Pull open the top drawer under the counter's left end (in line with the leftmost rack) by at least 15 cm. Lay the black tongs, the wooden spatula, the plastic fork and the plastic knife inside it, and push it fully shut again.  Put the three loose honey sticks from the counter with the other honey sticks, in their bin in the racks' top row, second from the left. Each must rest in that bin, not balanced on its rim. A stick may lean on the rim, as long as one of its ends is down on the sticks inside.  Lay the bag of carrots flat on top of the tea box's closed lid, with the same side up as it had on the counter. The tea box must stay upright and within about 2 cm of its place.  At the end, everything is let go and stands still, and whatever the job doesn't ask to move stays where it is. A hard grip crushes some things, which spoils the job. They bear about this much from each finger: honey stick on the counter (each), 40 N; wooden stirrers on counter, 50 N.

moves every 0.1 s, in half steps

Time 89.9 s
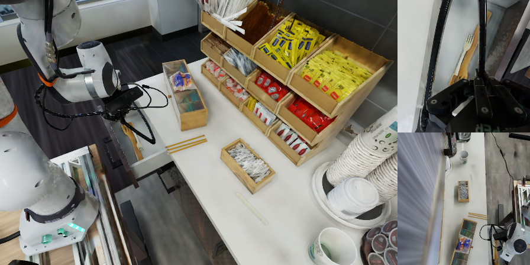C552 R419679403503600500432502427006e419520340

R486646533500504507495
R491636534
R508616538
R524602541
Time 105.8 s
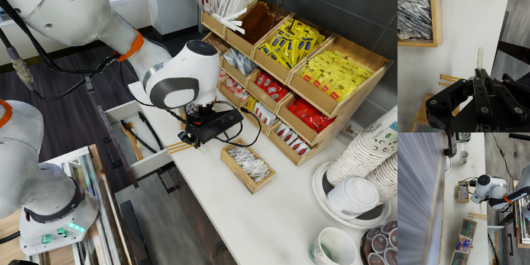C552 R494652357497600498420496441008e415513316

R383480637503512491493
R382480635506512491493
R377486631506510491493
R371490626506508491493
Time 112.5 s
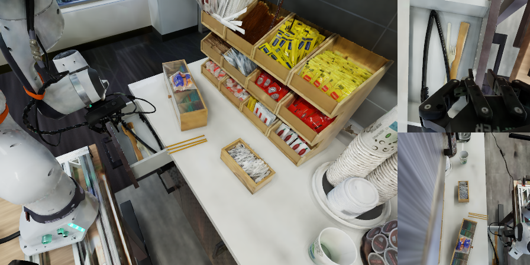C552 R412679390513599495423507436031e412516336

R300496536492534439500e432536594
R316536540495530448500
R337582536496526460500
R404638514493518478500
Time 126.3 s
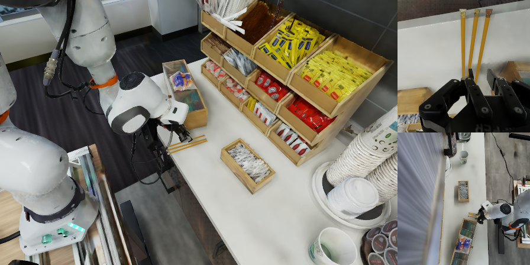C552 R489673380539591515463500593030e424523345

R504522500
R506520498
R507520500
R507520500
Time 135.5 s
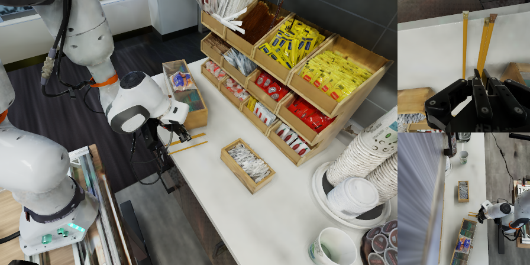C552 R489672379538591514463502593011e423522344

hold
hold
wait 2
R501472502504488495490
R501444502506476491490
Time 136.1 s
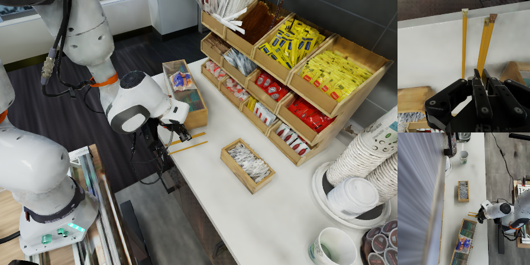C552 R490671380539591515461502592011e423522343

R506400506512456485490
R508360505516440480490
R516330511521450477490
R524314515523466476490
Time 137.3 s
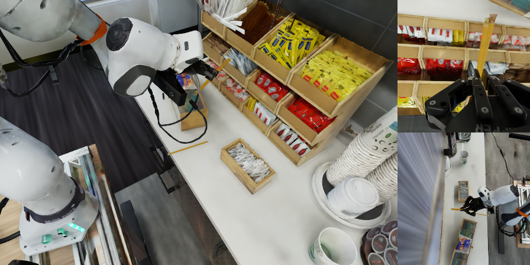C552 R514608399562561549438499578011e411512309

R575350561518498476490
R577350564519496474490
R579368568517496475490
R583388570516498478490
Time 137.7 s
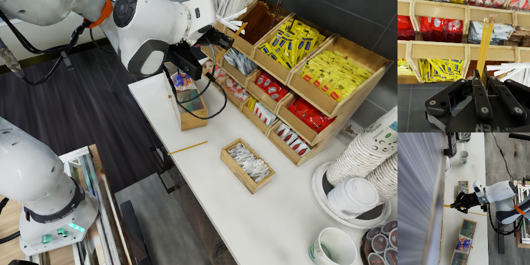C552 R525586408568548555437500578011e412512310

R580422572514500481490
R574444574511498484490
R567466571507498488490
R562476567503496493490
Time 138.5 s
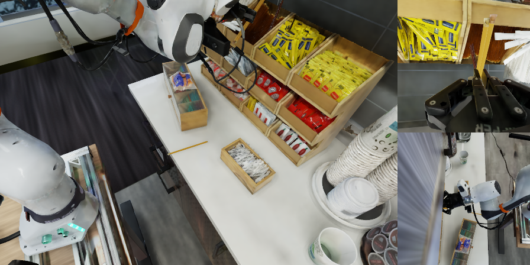C552 R541575424570539560435500576011e422515323

R550502544498496501490
R551504543
R552508547498496501490
R555510552
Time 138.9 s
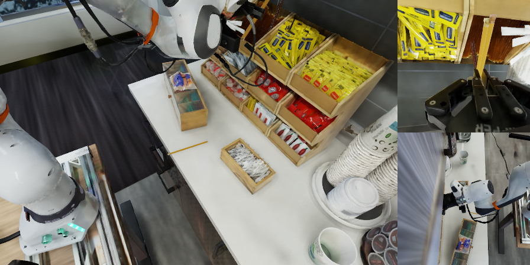C552 R547576428568539561433500574011e427518328

R556512557499496503490
R560514559
R561516561499496503490
R561516561498496501490
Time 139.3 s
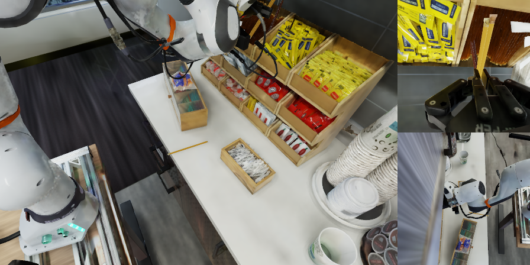C552 R554578435567541562432500573011e434522333

R552522552
R543526541
R527534530
R514538522
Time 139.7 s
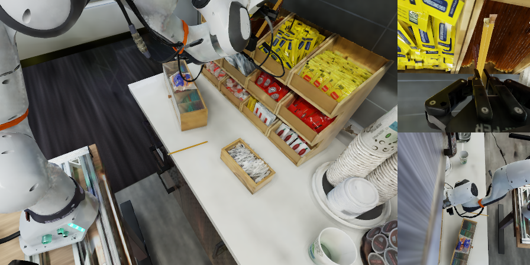C552 R559583440566541562431501572011e441526336

R506536517
R503530512
R500518512
R499506510
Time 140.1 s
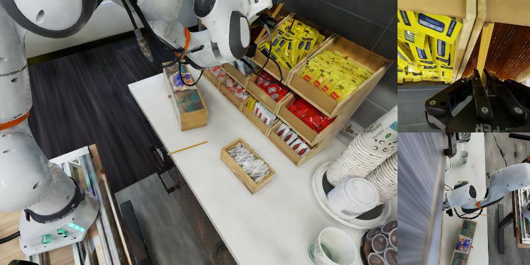C552 R560589441566542562431500573011e442528339

R498498508
R500492507
R499492506
R499492506
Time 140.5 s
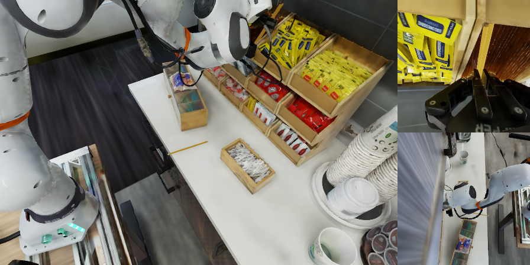C552 R560589441566542563431500573011e442529340

R499494506
R499498506
hold
hold
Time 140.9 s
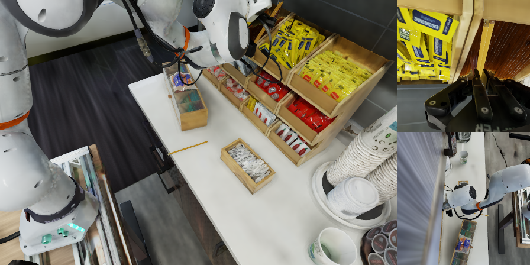C552 R560588442566541563431500572011e442529340

hold
hold
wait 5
R500500500500498500514
R500500500500498500510
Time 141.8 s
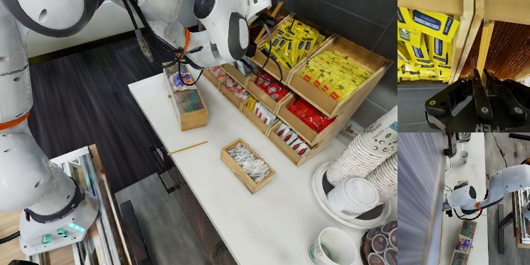C552 R560588442566541563431501572015e442529340

R500500500500498500510
hold
hold
hold
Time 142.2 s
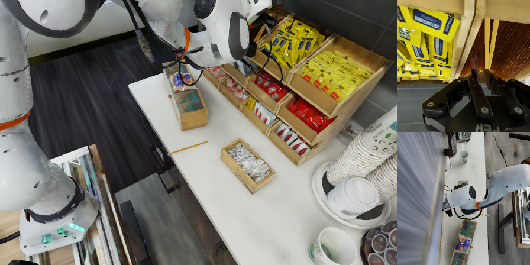C552 R560588442566541563431501572020e443529340

hold
hold
R479488482501502502500
R460476464503504501500
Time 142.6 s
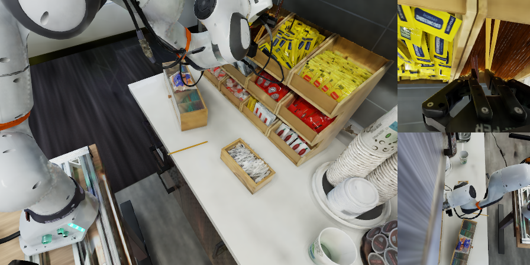C552 R560588442566540564430501571020e442528339

R431460433501508502500
R402446404501512502500
R377446382499514503500
R358454368499514506500
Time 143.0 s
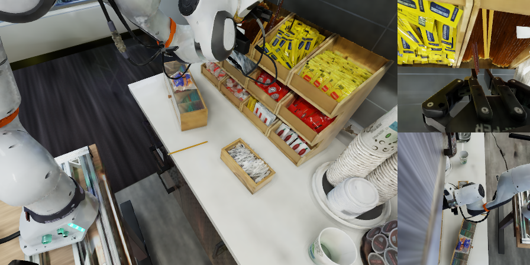C552 R553578433570536562433502575020e432522335

R346492357495512510500
R339528349494510516500
R340578351485506524500
R343612356482504531500
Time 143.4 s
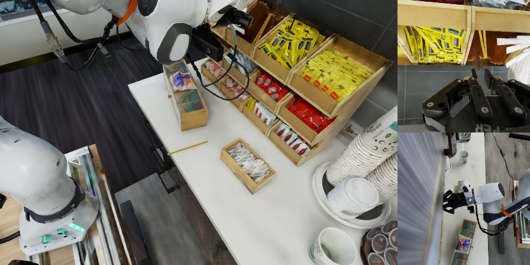C552 R536579416573540556439500579020e418514320

R355642370477502534500
R367658381474502538500
R378666388474502538500
R387668394473502536500
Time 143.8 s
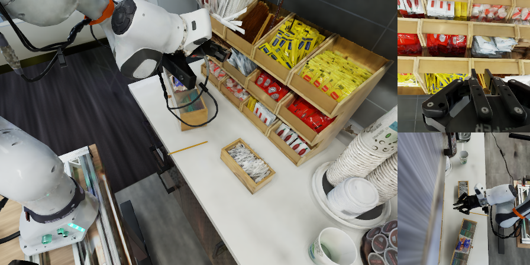C552 R520599402567556549442500581020e411512312

R391668397475502535500
R392666396476504537500
R393664397476504537500
R396664398476506537500
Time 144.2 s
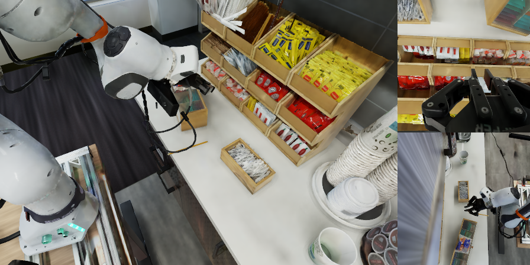C552 R507623390558571540443500582020e410512312

R401666405478506536500
R406674409478508536500
R418682420479514535500
R426686429481522534500
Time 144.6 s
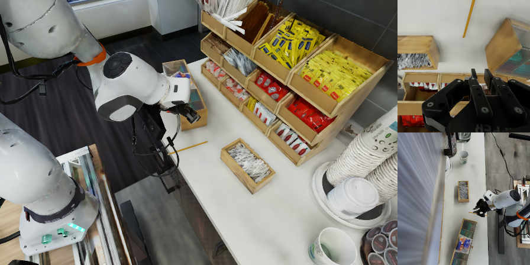C552 R496646379547583530447499584020e415513318

R447672446484526527500
R461658458485528521500
R479628471489524516500
R491602482490520511500
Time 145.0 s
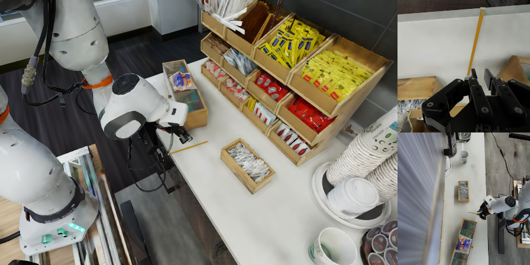C552 R490666374540590520457499590020e425518333

R498564489494514506500
R501536490498510504500
R498516489498506501500
R497506488
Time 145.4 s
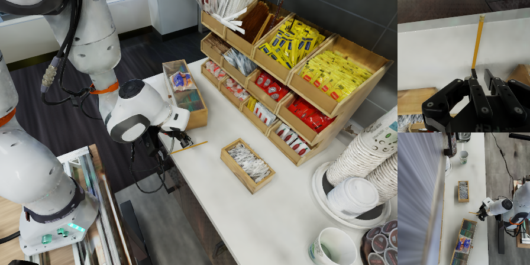C552 R490673374539590517460500592020e429522340

R496502486
R493502485
R493502485
R493502485
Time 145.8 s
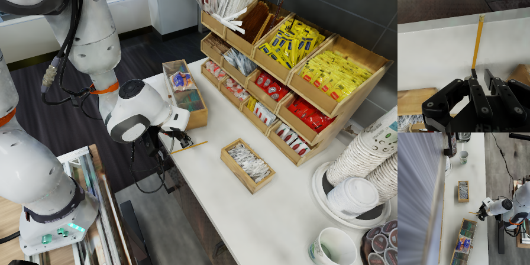C552 R490673374539591517461500592020e429522340

R494502487
R498500489
R500498493
R501496497
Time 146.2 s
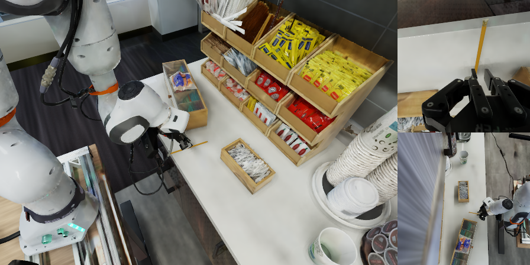C552 R490673372539591516461500592020e429522340

hold
R498496501
R498496501
R498496501
R498498501
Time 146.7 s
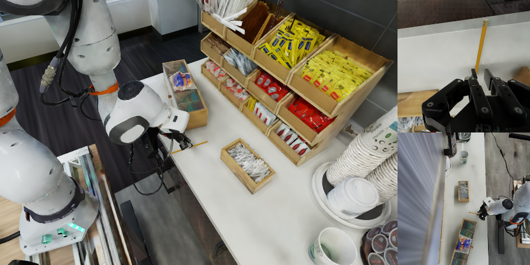C552 R490673372539591516462500592020e429522340

R498498501
hold
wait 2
R503502498500502500507
R504506495500504500507
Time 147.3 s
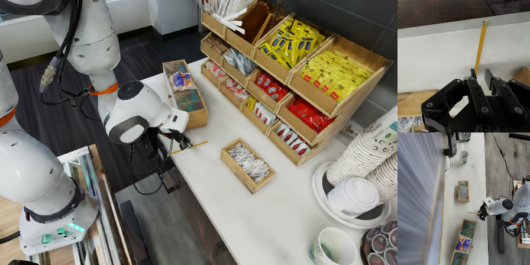C552 R490673372539591516462500592025e429522341

R504512495500504500505
R503518498
R503524498
R502530499
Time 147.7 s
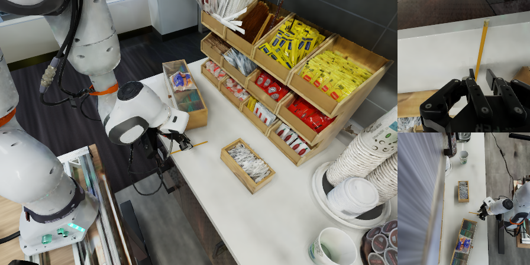C552 R490673372540590516463500593028e429523341

R503534501
R502538503
R503534505
R504534509
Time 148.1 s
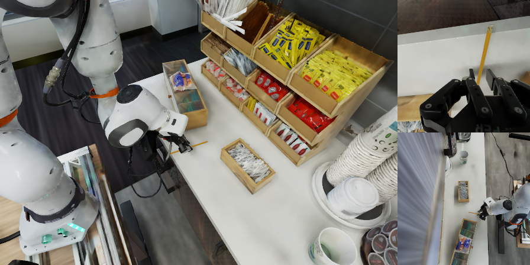C552 R489676370540590514463501593028e431524343

R506534510
R508536512
R508540512
R508542512
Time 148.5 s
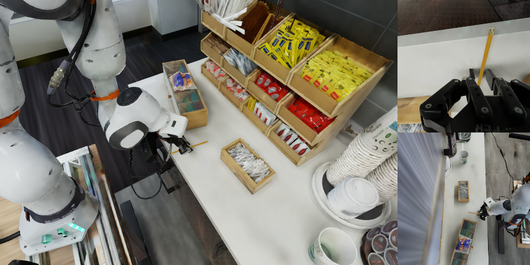C552 R490677371541590515463501593028e432526345

R500500500500500500500
R500500500
hold
hold
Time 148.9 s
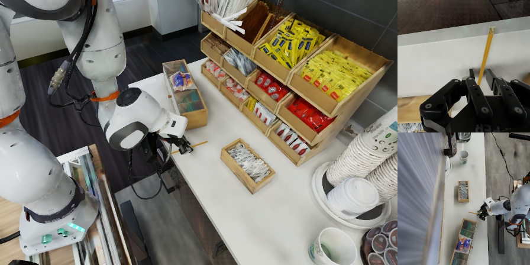C552 R490677371542590515464501593028e432526345

R498502501500500500473
R498502501500500500473
R498502501500500500477
R498502501500500500487
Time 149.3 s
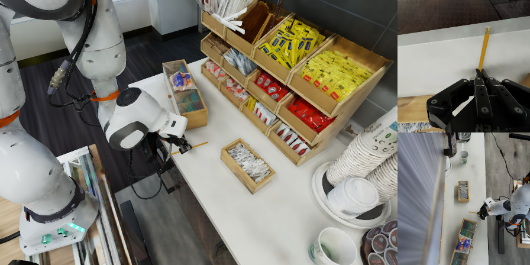C552 R490677371542590515464501593005e432526345

hold
hold
R500472500502492499500
R500442500502484499496
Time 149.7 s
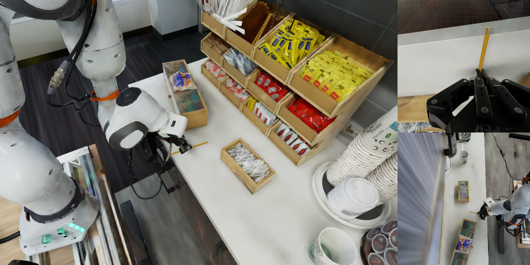C552 R490676371542589515462502593005e431525343

R505392508504472495496
R510350515508464495496
R522324534514468489496
R529310548520476483496
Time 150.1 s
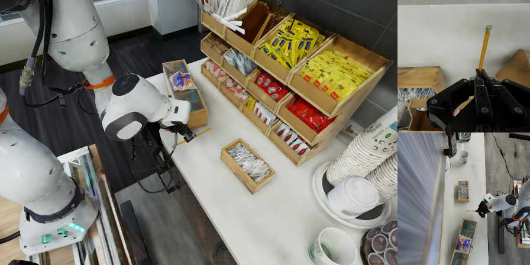C552 R494662373544587522452502588005e424517331

R539314561521482477496
R547326572523486476496
R557334577521486474496
R573340577520490473496
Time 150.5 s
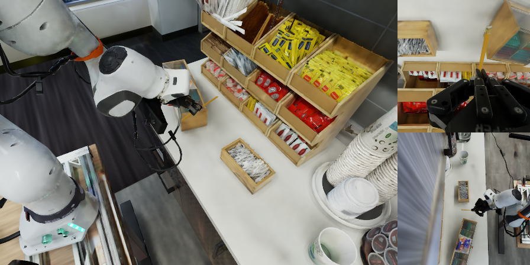C552 R501632384554576537445499583005e411512312

R582340576518490472496
R586342575518492472496
R586342578518492472496
R587342580518492472496
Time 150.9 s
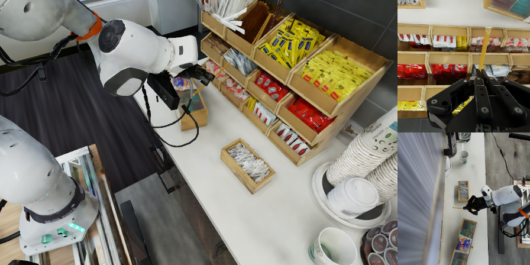C552 R511609395562563547442498581005e408511308

R589346583517490470496
R595348584517492470496
R602366589518492472496
R605386597518494472496
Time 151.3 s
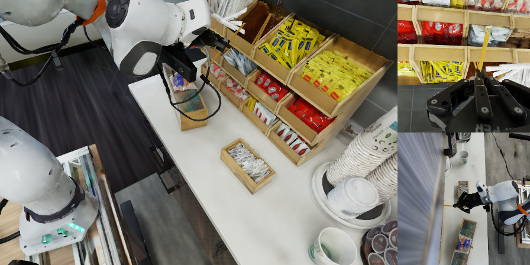C552 R522586406568549555437499578005e409511308

R604424595513496480496
R600456593507498486496
R592480588502498492496
R589490583500498493496
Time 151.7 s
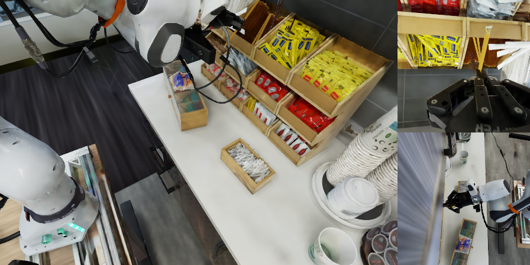C552 R532577416569542559436499577005e416513315

R582500576
R579506571499498498496
R579514568497498499496
R583518566496498500496
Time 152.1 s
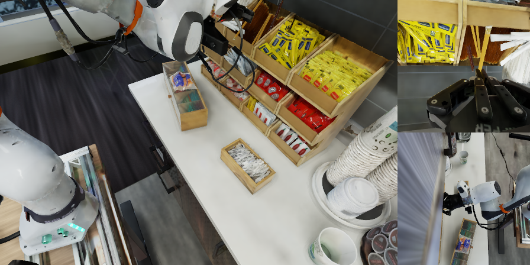C552 R540576425569541560434499575005e422515323

R588524562
R588530567496498500496
R587534572
R587538572497496502496
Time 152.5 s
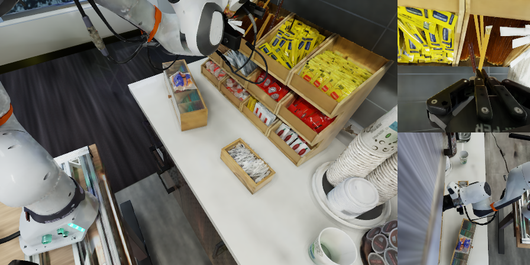C552 R549577432568541561434500575005e429519330

R578546562
R569552551
R553558535
R536564527
